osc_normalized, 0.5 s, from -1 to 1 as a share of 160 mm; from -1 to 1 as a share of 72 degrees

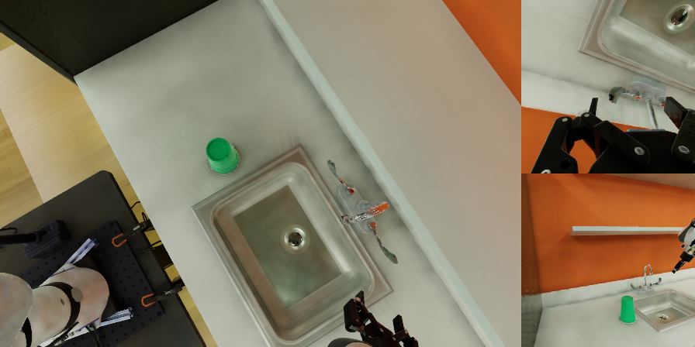R 630 -351 288, 47 25 -84, -46 89 0, 87. Camera 510 -63 965, 7 12 -99, 86 -51 0

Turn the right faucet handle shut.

[0.001, 0.001, -0.003, 0.000, 0.000, 0.000, -0.99]
